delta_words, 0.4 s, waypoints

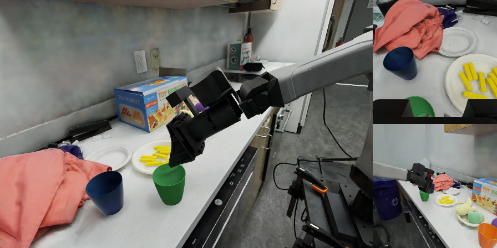R -44 292 369, -82 55 13, 24 14 96, 23. Camera 374, -2 45 89, 100 5 0

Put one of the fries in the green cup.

R left 6 up 62 away 9 tipaway 1 ccw 1 tipright 1 open 7
